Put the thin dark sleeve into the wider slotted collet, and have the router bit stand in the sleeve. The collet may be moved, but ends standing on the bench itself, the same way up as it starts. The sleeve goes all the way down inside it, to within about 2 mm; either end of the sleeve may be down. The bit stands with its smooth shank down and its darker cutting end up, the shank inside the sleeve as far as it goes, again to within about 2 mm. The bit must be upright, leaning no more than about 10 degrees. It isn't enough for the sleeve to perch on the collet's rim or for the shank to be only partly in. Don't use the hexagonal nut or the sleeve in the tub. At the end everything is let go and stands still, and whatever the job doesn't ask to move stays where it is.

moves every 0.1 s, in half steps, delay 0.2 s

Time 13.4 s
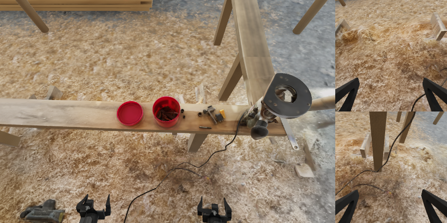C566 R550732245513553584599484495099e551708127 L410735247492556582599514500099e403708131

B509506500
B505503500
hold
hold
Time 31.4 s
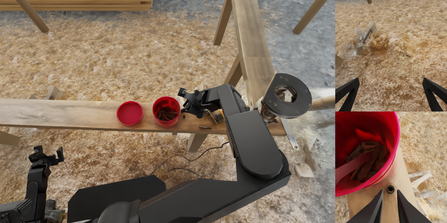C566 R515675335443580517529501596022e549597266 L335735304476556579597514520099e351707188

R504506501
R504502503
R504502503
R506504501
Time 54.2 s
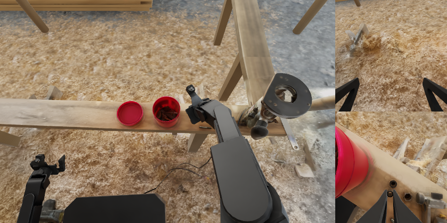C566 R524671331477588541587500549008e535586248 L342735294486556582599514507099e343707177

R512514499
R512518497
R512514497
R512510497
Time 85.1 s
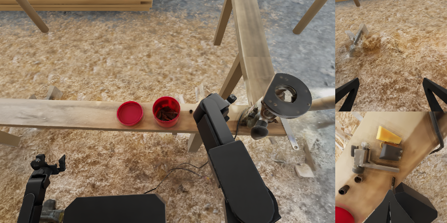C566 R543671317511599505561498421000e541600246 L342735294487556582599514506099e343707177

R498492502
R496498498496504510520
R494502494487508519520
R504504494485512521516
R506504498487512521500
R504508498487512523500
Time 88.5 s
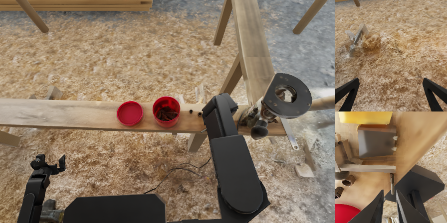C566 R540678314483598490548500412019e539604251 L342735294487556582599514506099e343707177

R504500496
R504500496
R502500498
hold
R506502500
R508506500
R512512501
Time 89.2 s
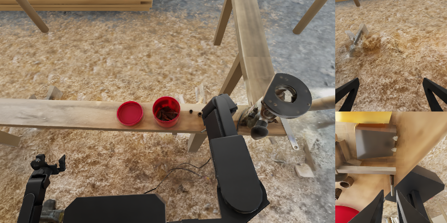C566 R540679314482598491549500413019e539604251 L342735294487556582599514506099e343707177

R510516500
R508512502
R504510502
R500510502
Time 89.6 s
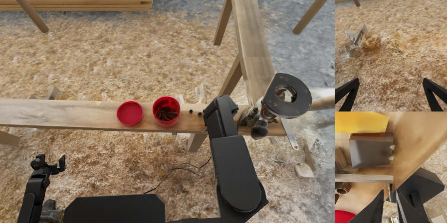C566 R542681314482598490548500412019e539605251 L342735294487556582599514506099e343707177

R498510502
R498508502
R498506502
R498506502
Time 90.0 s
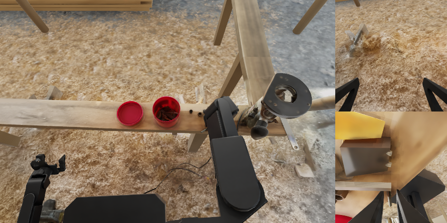C566 R542683314482598490548500412019e539606252 L342735294487556582599514506099e343707177

R498504502
R498504500
R498504500
R498504500
R498504500
R498504500
R498504500
R498504500
R498504500
R498504500
R498504500
R498504500
hold
R498504500500498500492
R498506500500498500492
R498506500500498500489
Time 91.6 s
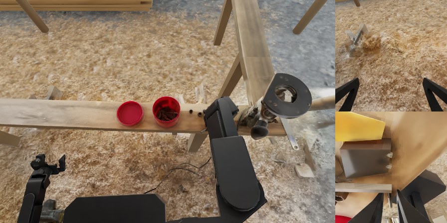C566 R543683314482598491547501412018e539607252 L342735294487556582599514506099e343707177

R498506500500500500491
R496506498500498500493
R496506498498498500495
R496506496498498500495
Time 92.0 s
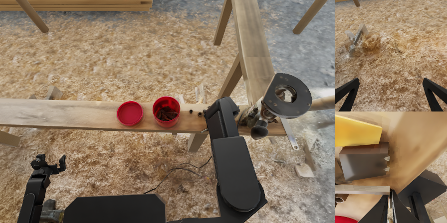C566 R543683315482598492547501412006e539607251 L343735294487556582599514506099e343707177

R496506498498498500495
R496506498
R496506498
R496506498
R496504498
R496504498
R496504498
R496504498
R496504498
R496504498
R496504498
R496504498
R496504498
R496504498
R496502498
R496498498
R496494498
R496490498
R496488500
R496484502500498498514
R500486502500498498496
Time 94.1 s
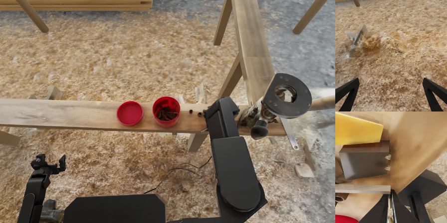C566 R542683314481598491547501412006e539607251 L343735294487556582599514506099e343707177

R500488500500498496494
R502488502502498496495
R502488502
R502488500
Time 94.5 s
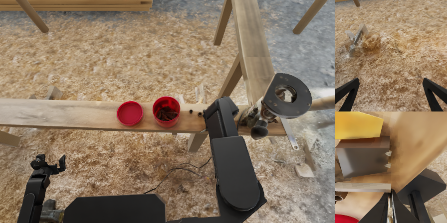C566 R542683314481598490547500412006e539606252 L343735294487556582599514506099e343707177

R504488500502498498514
R504488502502500498496
R504492502502502498494
R504496500
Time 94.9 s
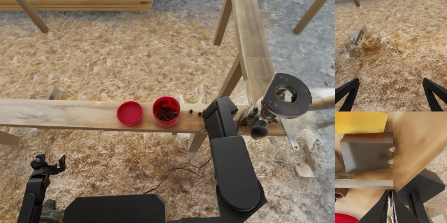C566 R541682314481598490548500412006e539606252 L343735294487556582599514506099e343707177

hold
hold
hold
hold
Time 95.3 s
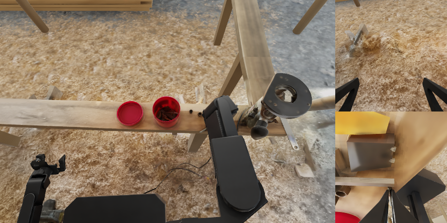C566 R541682315482598491548501412004e539606251 L343735294487556582599514506099e343707177

hold
R502500500500500500514
R502500500500500500508
R502500500500500500505
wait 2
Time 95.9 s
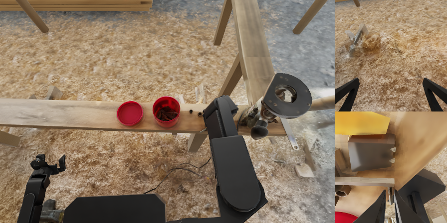C566 R542682315482598491548501412012e539606251 L343735294487556582599514506099e343707177

hold
R500500498500500496500
R498502498502500492500
R492502498504498490505
R488502497504496492505
R484500501506494494500
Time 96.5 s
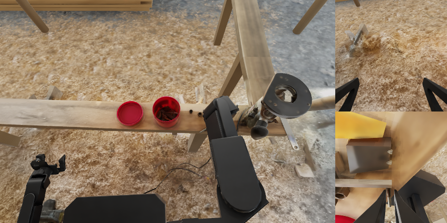C566 R543682314488599492547498412013e539606251 L342735294487556582599514506099e343707177

R486498503506496492500
R486498501506498494500
R486500501504498496500
R488504499
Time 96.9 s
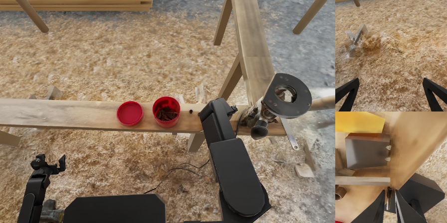C566 R542682314494600495549498413016e540606249 L342735294487556582599514506099e343707177

R490508500
R492510502
R492510502
R492512500
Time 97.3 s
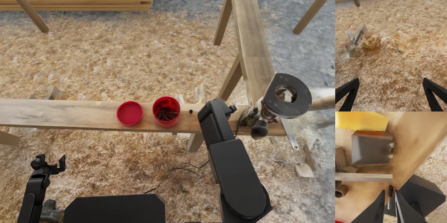C566 R542682314496600497549499413016e541606249 L342735294487556582599514506099e343707177

R492514498
R492512498
R492510498
R492510498
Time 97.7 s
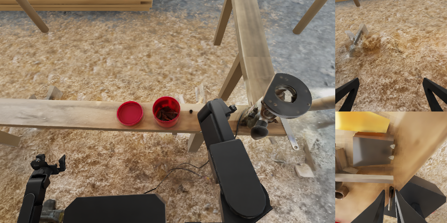C566 R542682314497600497549499413016e541606249 L342735294487556582599514506099e343707177

R492508498
R494506498
R496504500
R496502500
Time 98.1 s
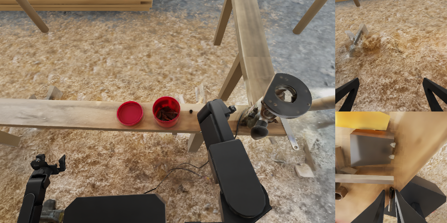C566 R541683314496600497549499413016e541606249 L342735294487556582599514506099e343707177

hold
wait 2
R498502500500498500495
R498502500500498500495
R498502498500500500494
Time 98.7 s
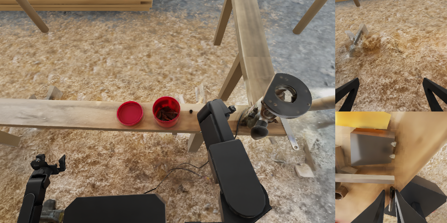C566 R541683314496600497549500413015e541607249 L342735294487556582599514506099e343707177

R498502500500500500495
R498502500500498500495
R498502500500498500495
R498502500500498500495
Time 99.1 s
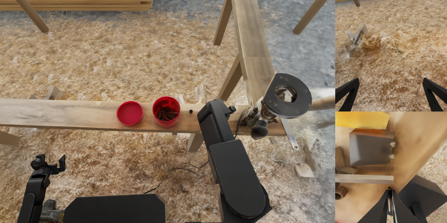C566 R541683314496600497549500413006e541607249 L342735294487556582599514506099e343707177

R498502500500498500495
R498502500500498500506
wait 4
R498500498
R500496498
R498494502
R500490504
R500488506
R504486510
R504488510
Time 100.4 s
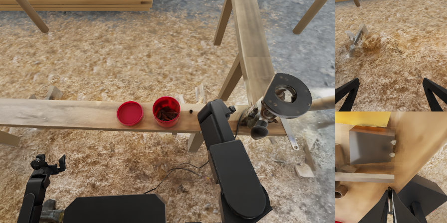C566 R541683314494600497549500413006e541607249 L342735294487556582599514506099e343707177

R506490508
R510492506
R512490505
R512490505
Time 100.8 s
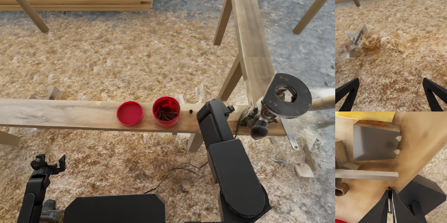C566 R540683314493600496550500414006e541607249 L342735294487556582599514506099e343707177

R512492505
R510492504
R506492504
R502492504
R500494504
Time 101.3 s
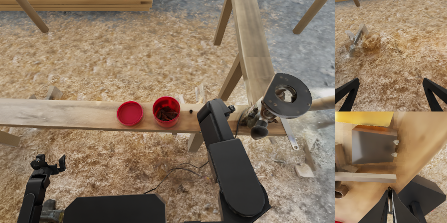C566 R541683314495600496550499413006e541606249 L342735294487556582599514506099e343707177

R500496504
hold
hold
hold
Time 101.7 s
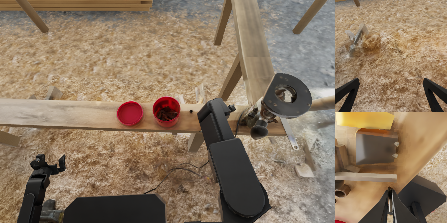C566 R541682315495600497550500413006e541606249 L342735294487556582599514506099e343707177

hold
R498480504502494498500
R496460508504488494500
R487452511511478488500
R482458509513470483500
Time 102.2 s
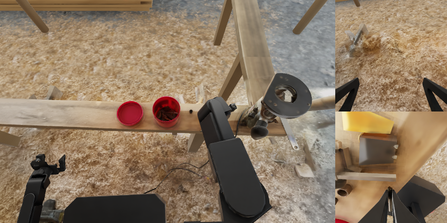C566 R542678316498600498552500414006e541604249 L342735294487556582599514506099e343707177

R480472505513468481500
R486478501515470481500
R488486497517472483500
R484486499519472485500
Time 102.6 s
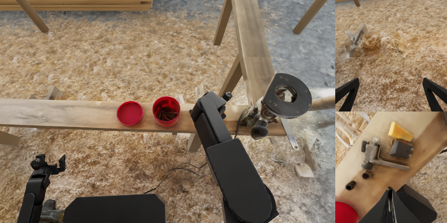C566 R540671320511599509567499425006e541600246 L342735294487556582599514506099e343707177

R484488499519470485500
R482486501521470485500
R482488499523472487500e516492465
R482488499523472489500e516492465
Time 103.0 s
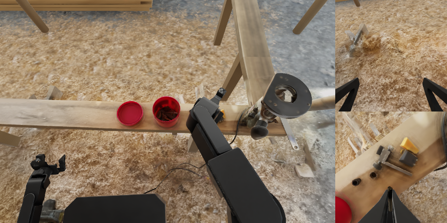C566 R538667322522593529581499442006e545600240 L342735294487556582599514506099e343707177

R482490497520472491500
R486498497521472489500
R486500495520474491500
R484500497522474493500
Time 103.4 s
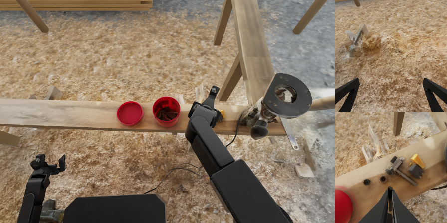C566 R536663325523583550591499459006e548600234 L342735294487556582599514506099e343707177

R484502497522474495500
R486504495522474495500
R488508495522474495500e514508467
R486516493520474497500e511506470
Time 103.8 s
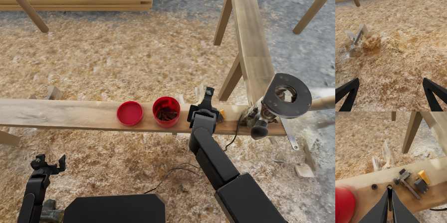C566 R534658329516569571598500478006e551602227 L342735294487556582599514506099e343707177

R488508495522474499500
R490496502526476501500
R496504502524478501500
R500512502522478501500
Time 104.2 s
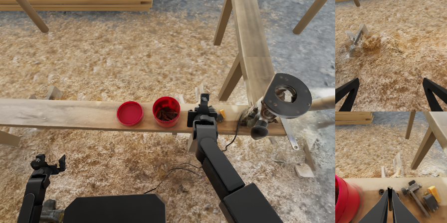C566 R529657330500553585600500500006e553604223 L342735294487556582599514506099e343707177

R506522498520478503500
R508522498520480505500
R512522503520480505500e497498512
R508524502520478505500e493494524
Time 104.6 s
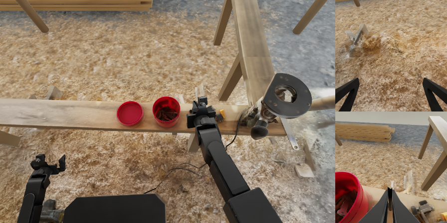C566 R524654333481534592598500520006e553605222 L342735294487556582599514506099e343707177

R508518508520480503500
R497502518524478507500
R499518512516482507500
R510542506506490502500
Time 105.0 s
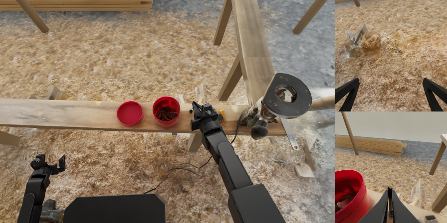C566 R523655333464517592593501536006e552605225 L342735294487556582599514506099e343707177

R510536502506492502500e482494543
R506536500e480488541
R504532500
R506506502502500502500
